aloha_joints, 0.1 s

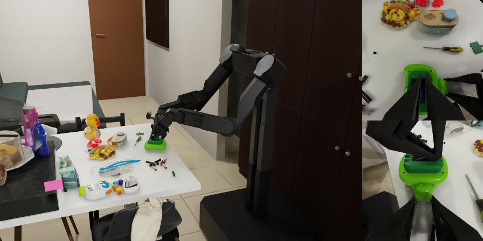R joints -32 19 24 -58 -19 54 24, 520 -110 17, 36 72 -59, 89 -46 -1, 35. L joints 38 4 -41 65 19 14 -59, 571 -52 71, 57 -25 -78, -41 -91 0, 9. Camera 1034 1684 820, -32 -88 -34, -94 34 0
[0.658, 0.067, -0.709, 1.134, 0.338, 0.252, -1.025, 0.09, -0.552, 0.338, 0.425, -1.007, -0.332, 0.938, 0.425, 0.35]

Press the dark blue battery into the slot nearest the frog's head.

[0.658, 0.067, -0.709, 1.134, 0.338, 0.252, -1.025, 0.00, -0.552, 0.338, 0.425, -1.007, -0.332, 0.938, 0.425, 0.22]
